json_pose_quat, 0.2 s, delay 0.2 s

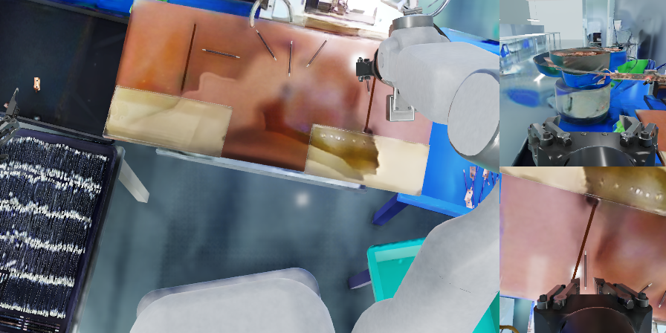R 521 -347 30, 34 -3 -94, 9 100 1, 19. L 541 326 154, 93 -25 -27, -26 -96 -1, 88. Camera 85 -47 1136, 25 -4 -97, -15 -99 0
{"right": {"position": [0.521, -0.347, 0.030], "rotation": [0.172, 0.047, 0.984, -0.005], "gripper": 0.019}, "left": {"position": [0.541, 0.326, 0.154], "rotation": [0.078, 0.790, -0.107, 0.599], "gripper": 0.088}}

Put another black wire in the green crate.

{"right": {"position": [0.522, -0.347, 0.009], "rotation": [0.173, 0.051, 0.984, -0.005], "gripper": 0.014}}
